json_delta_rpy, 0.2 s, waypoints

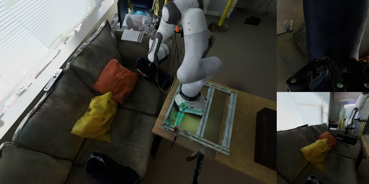R 362 -296 404, -4 -3 -100, 36 93 -4, 26. Camera 49 629 1448, 26 -49 -83, -89 -45 -1

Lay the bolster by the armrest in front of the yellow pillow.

{"arm": {"position": {"x": -14.5, "y": 46.3, "z": 14.9}, "rotation": {"roll": -0.5, "pitch": -0.9, "yaw": -14.0}, "grip": 0.00}}
